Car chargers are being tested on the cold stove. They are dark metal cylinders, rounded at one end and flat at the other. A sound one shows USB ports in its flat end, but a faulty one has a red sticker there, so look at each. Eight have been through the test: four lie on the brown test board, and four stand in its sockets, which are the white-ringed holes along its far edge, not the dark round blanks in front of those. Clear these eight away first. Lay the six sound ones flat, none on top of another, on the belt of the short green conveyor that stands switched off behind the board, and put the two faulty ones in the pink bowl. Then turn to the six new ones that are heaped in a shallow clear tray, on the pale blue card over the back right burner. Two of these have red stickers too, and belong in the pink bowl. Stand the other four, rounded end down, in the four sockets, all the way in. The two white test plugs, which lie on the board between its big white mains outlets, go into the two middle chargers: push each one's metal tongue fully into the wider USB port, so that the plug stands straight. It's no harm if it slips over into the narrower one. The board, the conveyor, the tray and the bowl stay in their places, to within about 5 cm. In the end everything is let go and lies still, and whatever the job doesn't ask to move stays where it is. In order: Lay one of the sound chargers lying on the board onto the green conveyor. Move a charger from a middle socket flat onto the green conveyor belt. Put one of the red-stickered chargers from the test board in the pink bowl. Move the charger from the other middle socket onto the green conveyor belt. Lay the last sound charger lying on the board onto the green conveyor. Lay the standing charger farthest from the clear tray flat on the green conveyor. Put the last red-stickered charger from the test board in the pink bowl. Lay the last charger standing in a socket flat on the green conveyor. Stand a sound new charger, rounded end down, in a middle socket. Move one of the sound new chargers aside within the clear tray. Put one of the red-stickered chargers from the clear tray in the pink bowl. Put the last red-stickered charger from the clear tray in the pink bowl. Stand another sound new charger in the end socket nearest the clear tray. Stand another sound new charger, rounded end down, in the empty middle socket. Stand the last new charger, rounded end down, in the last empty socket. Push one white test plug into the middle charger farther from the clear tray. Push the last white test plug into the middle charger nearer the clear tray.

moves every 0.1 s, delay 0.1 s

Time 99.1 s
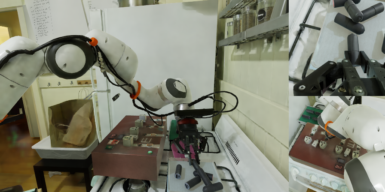C511 R543592393504577436400499494021e445494381

R499468500502500501480
R494451503512499504480
R488439506521497509490
R481439509529495513490
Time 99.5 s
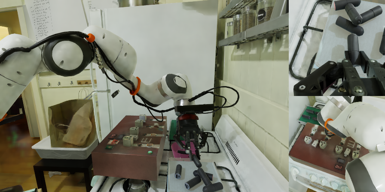C511 R544586395503580440400500494021e443491379

R475444509533493514490
R469456512536492514490
R466467515537491513490
R463476517537491512490
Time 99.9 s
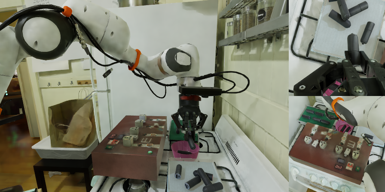C511 R539569399494596471401490490021e437480368

R462481518537490510490
R461484519538490509490
R460486520538491508490
R460487520538491506490
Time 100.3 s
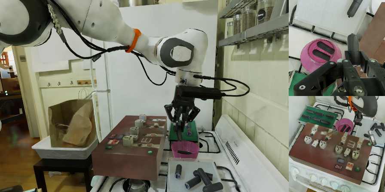C511 R529563406483598510403485479021e431472359

R460488521539492505490
R458490522539492503490
R457492523539493503490
R459497522536494501490
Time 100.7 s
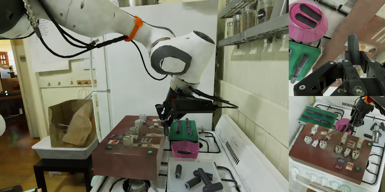C511 R518560414474585546406488469021e425468353

R460501521533495500490
R471500514523496499490
R481497507514496498490
R490493503507497497490
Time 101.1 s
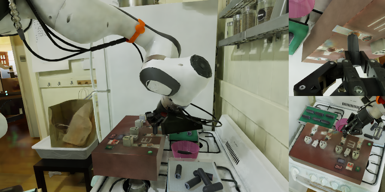C511 R509562420470567568407495464021e422467351

R495489502505497496490
R496488502504497496490
R496489501503497497490
R496492500503498498490
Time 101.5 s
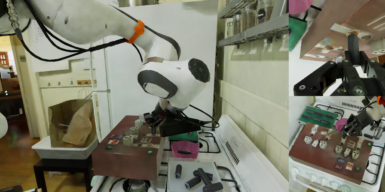C511 R508561420471565570407497463021e422466350

R496495499
R497498499
hold
hold
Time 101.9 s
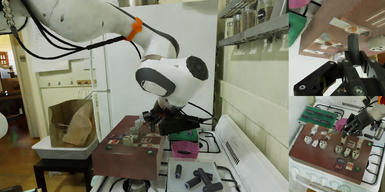C511 R507560420471564571407500462021e420465350

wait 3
R502501501
R502501501
R502501501
R502501501
R502500501
R503502501500500502490
R504504501500500504490
R504504501500500504490
R505503501500500503490
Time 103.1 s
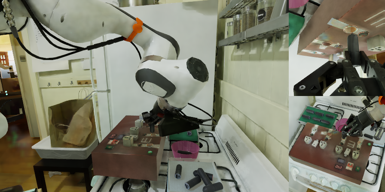C511 R506560420470564571408499461021e421466350

R506504500
R506505500
R505508500
R505511500
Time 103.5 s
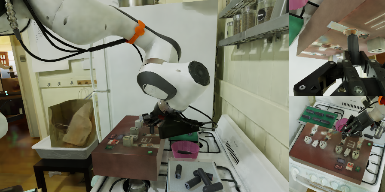C511 R506562420469563571408498461021e422466350

R506514500
R506516500
R506514500
R505513500
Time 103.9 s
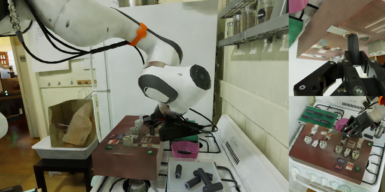C511 R506563420468562572408497462021e423467350

R504512500
R504512500
R503512501
R503511501
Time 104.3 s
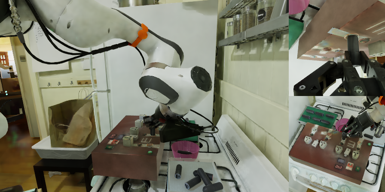C511 R507564420468562572408497462021e424467350

R501509501
R501505501
hold
R501495500
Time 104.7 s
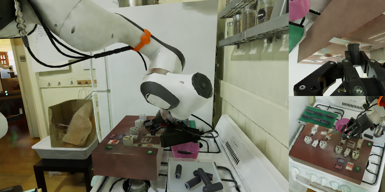C511 R507568420468562572408496462021e426468350

R501494500
R501494500
R501494500
R501494500
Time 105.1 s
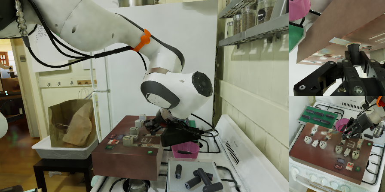C511 R507568420468563571408497461021e426468350

R501494500
R501495500
R501496500
R501497499
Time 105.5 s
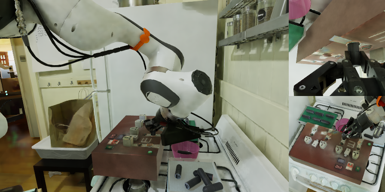C511 R507567420468563570408497460021e426468350

R501498499
hold
hold
hold
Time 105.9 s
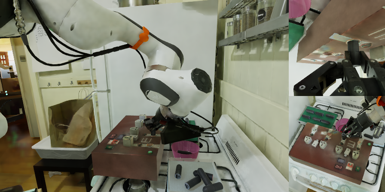C511 R507566420468563570408497461021e425468350

hold
R501505499
R501508500
R501511500
R500514500
R500515500
R500515500
